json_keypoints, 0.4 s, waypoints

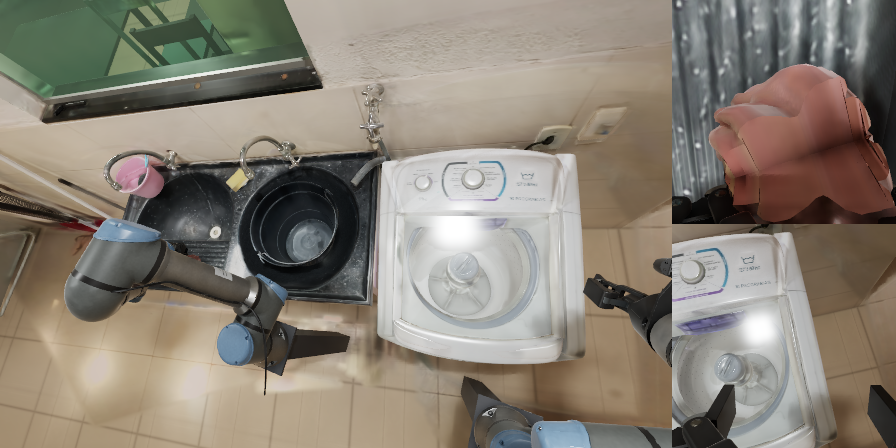R 369 -434 437, 50 2 -87, 0 -100 -2, 87. L 151 862 -21, -19 -4 -98, -95 -23 19, 72. Camera 192 -156 1120, 23 35 -91, 30 -91 -28
{"right": {"points": [309.2, -436.1, 541.3, 369.2, -380.1, 438.7, 369.2, -487.1, 436.2]}, "left": {"points": [173.5, 866.8, 96.9, 107.0, 851.9, -12.0, 194.5, 872.8, -29.7]}}

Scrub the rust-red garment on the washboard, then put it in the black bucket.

{"right": {"points": [309.1, -436.2, 541.4, 369.2, -379.8, 438.9, 369.3, -487.4, 436.2]}, "left": {"points": [188.3, 868.7, 91.1, 140.9, 857.6, -21.7, 191.1, 869.4, -31.7]}}
